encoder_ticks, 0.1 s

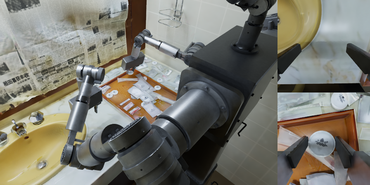R joints 157 -98 -100 -31 -2 80 21, 703 -199 56, 34 -6 -94, -16 -99 0, 43. L joints -125 -83 137 -101 -28 114 -55, 512 266 113, 12 -1 -99, 1 -100 1, 77. Camera -133 549 864, 53 -52 -67, -71 -71 0
3836,937,916,1691,2030,2955,2291,43,628,1105,3612,893,1734,3342,1425,77

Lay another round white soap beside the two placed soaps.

3801,914,903,1620,2071,2979,2167,32,628,1105,3612,893,1734,3342,1425,76
